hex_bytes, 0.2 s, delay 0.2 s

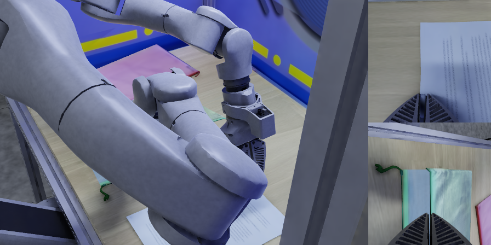R -129 698 809, -26 81 52, -36 -59 72, 2. L 164 767 765, 20 95 -25, -87 5 -50, 8. Camera 788, 0 61 79, 100 0 0

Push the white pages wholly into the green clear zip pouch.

800800800800800800FFF6AE7F97847E6734861FFF
